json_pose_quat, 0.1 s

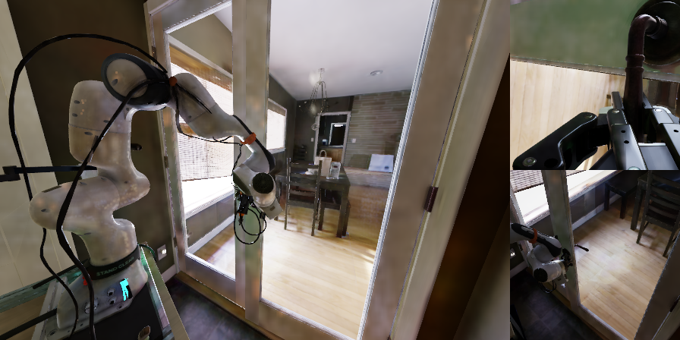R 559 -139 191, 60 47 -64, 56 32 76, 18. Camera 9 -597 551, 70 68 -21, 70 -72 2
{"arm": {"position": [0.559, -0.139, 0.191], "rotation": [0.167, 0.434, 0.796, 0.388], "gripper": 0.018}}

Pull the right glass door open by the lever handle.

{"arm": {"position": [0.581, -0.129, 0.195], "rotation": [0.178, 0.452, 0.787, 0.380], "gripper": 0.000}}
